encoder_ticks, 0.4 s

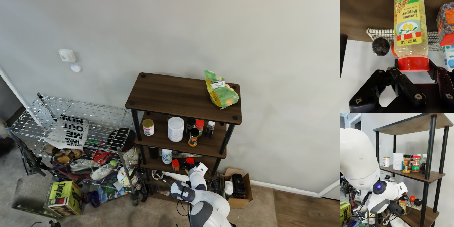R joints -62 47 47 -132 -26 209 -28, 663 -61 142, 78 26 -57, -33 95 -1, 55. Camera -20 -75 1469, 63 15 -76, 23 -97 0
1346,2579,2579,541,1757,4429,1726,55

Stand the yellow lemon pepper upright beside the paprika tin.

1344,2605,2590,554,1738,4421,1723,44
